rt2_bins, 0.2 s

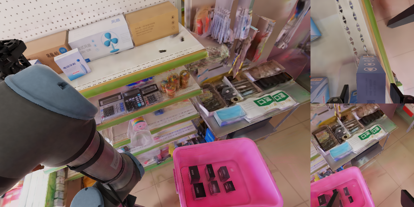R 378 -357 142, 49 -1 -87, 2 -100 2, 88. L 308 690 101, 0 1 -100, -94 -33 0, 64. Camera 71 3 468, 53 31 -79, 31 -94 -16

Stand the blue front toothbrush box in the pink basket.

0 128 128 128 128 128 128 0 128 128 128 128 128 128 186
